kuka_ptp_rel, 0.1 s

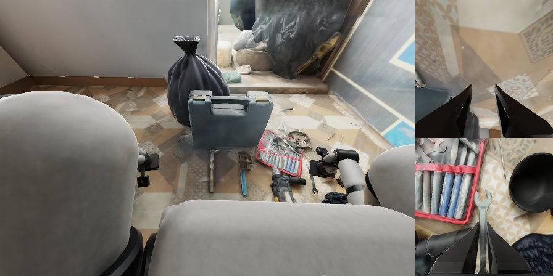R joints 0 32 17 -81 19 63 -15, 455 -480 64, 31 -7 -95, -26 -97 -1, 13. L joints -40 67 -67 -90 -81 -33 -18, 416 337 130, 22 -5 -98, -13 99 -8, 40. Torso joints 11. Base. Camera 60 60 733, 69 2 -73, 3 -100 0

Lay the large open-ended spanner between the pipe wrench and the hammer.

R: PTP_REL {A1 -0.10, A2 0.51, A3 0.02, A4 -1.03, A5 0.32, A6 1.60, A7 0.03}
R: GRIP(0.0)
L: GRIP(40.4)
